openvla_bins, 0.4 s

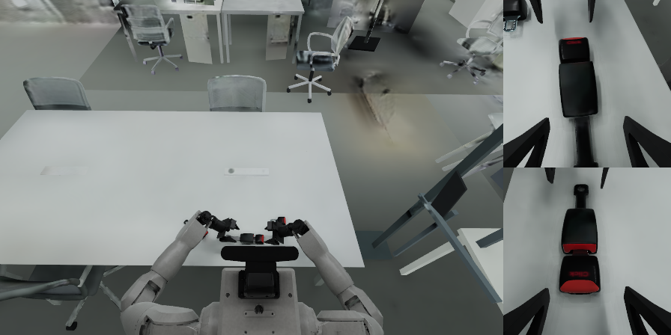R 81 367 1307, -77 33 54, 8 -79 61, 71. L -84 363 1301, 75 52 41, -20 77 -61, 71. Camera 1311, 1 -62 -79

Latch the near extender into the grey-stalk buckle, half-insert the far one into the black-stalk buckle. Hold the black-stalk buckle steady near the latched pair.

176 97 141 128 127 125 203 54 110 135 128 149 157 205
